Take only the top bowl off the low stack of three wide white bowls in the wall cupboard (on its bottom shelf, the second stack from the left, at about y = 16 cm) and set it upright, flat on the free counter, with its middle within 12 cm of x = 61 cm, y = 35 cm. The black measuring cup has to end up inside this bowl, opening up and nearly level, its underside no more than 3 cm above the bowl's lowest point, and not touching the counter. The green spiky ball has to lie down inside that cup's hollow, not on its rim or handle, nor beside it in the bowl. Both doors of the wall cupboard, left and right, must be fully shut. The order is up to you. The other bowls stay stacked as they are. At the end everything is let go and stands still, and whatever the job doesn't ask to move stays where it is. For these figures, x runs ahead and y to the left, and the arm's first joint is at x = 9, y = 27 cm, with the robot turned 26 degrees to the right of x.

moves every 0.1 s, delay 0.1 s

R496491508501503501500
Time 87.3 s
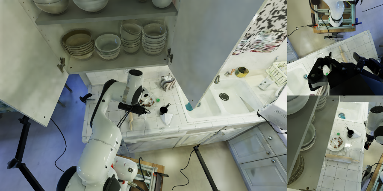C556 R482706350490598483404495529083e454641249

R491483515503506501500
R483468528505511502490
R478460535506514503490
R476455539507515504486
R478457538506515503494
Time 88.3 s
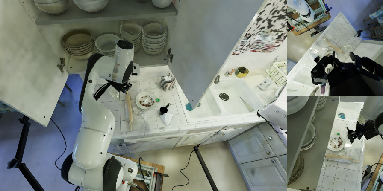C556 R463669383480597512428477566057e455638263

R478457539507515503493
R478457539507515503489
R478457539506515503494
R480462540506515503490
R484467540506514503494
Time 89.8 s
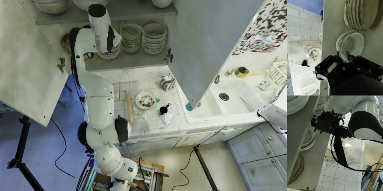C556 R444638435488587548477450584029e459641300

hold
hold
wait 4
R500504503500500500495
R500507505500500500495
R499513509500500500491
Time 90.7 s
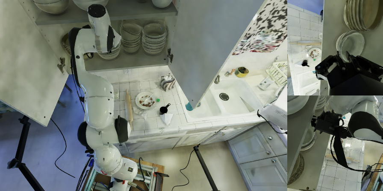C556 R444639435488587548477451584026e459641300

R499515511501500500495
R499514510501500500492
R499511507
R499507504
R499506503
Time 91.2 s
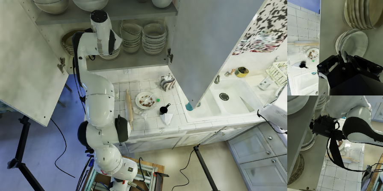C556 R443646440488587549478450584014e459641300

R500504502
hold
R500500500500499500485
R500500500500499500485
R500500500500500501487
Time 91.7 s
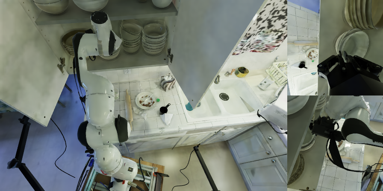C556 R443647441488587549477450583008e459641300

hold
hold
hold
hold
R501494499
R500490499502500500497
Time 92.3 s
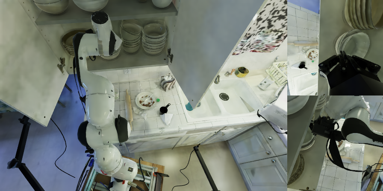C556 R443647441487586549478450583003e459641299

R500482496504500501497
R499478494505500502497
R501474488504500502497
R501475485504499501497
R500480486
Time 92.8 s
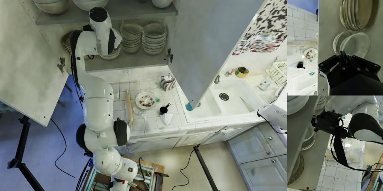C556 R444636437486582555479443580003e458640296

R500484488502500501497
R499494495
R499498499
R499502501
hold
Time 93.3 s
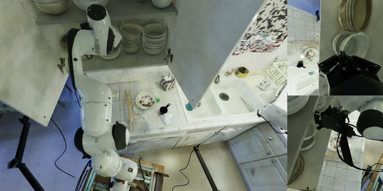C556 R444631433485581557479441578003e458639292

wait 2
R499500489
R500500477
R501499456
R502500445
R502504442
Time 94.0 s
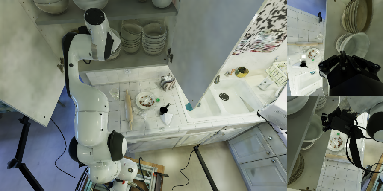C556 R444630421485581557479441578003e455638280

R502506444
R500513449
R498518449499499500497
R495528452499498499497
R494533455499498499497
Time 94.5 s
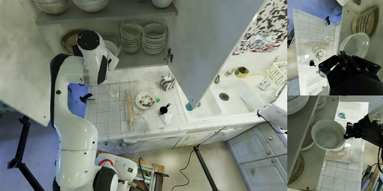C556 R444635393485581556478442578003e450641251

R492543460498498499497
R491548463498498499497
R490552470498498499497
R489553475499498499497
R488556484499497499497
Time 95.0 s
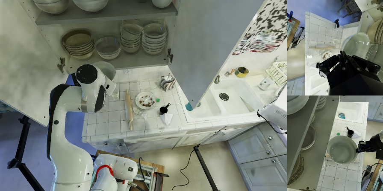C556 R439659373485584552474446580003e446651229

R488557491498497499497
R487559499498497499497
R487560503498498498497
R487561504498498498497
R487561503498497499497
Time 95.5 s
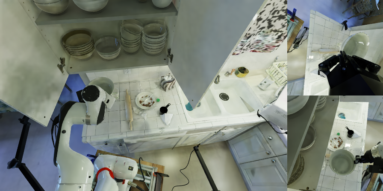C556 R433691370485587547468451581003e446657222

R487560503499497499497
R487561504498497499497
R486561503498498499497
R487560504498497499497
R487561503498497498497
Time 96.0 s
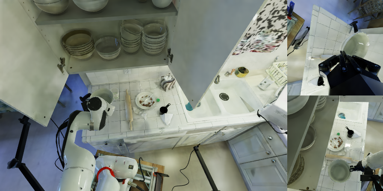C556 R426723372485589542463455581003e447653227

R487562503498498499497
R487560504498498499497
R488559504498497499497
R489553503499497499497
R491548503
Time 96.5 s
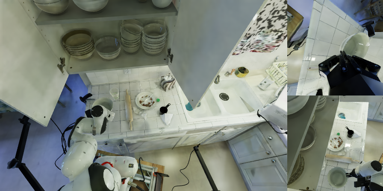C556 R420756373485592537458460581003e448642248

R495539501500499500497
R496534501
R498524501
R498520501
R499512500
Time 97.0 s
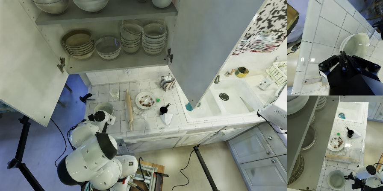C556 R418774373485592537457461581003e449638274

R499507501
R498501500
R498501499e496501498
R499501499499500500521
R499501500499500500521
